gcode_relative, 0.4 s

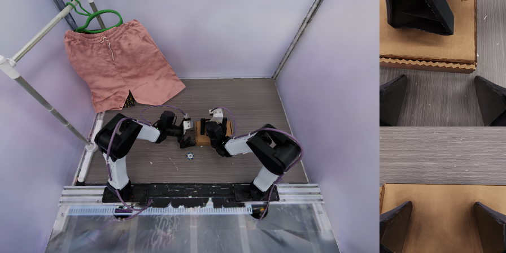R 350 -121 49, 92 1 -40, 1 -100 1, 78. L 293 -16 23, 7 -90 -42, -100 -8 1, 88. Camera -116 -7 855, 49 1 -87, -1 -100 -1

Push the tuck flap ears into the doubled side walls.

T1 G91 G1 X-0.7 Y-1.3 Z-7.0 A-0.5 B0.2 C-0.2 S77.8
T2 G91 G1 X0.0 Y0.0 Z0.0 A0.0 B0.0 C0.0 S87.6
